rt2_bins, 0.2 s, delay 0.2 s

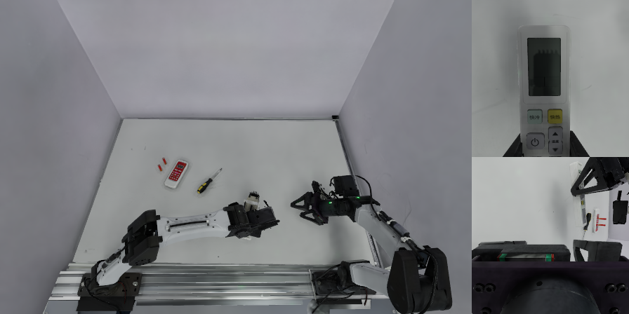R 229 -259 110, 20 75 -64, 25 59 77, 69. L 193 -80 78, 39 -16 -91, -27 -96 5, 35. Camera -116 -25 964, 56 -1 -83, -1 -100 0

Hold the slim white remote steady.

0 127 144 138 135 142 139 74 126 137 137 134 105 114 255
